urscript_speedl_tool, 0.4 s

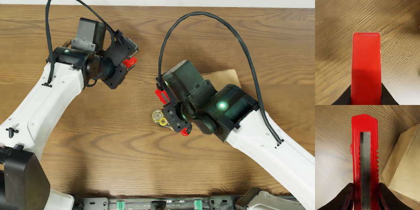R 65 588 192, -23 92 31, 80 -1 60, 24. L -86 634 325, 36 86 37, 72 0 -69, 21. Camera 786, 3 94 33, 100 -3 0

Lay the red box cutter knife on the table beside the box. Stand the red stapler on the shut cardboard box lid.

speedl(in_tool([-0.024, 0.108, -0.034, -0.03, 0.00, 0.08]), a=5) # right
rq_move(255) # right
speedl(in_tool([0.041, 0.035, -0.020, 0.00, -0.01, 0.00]), a=5) # left
rq_move(255) # left
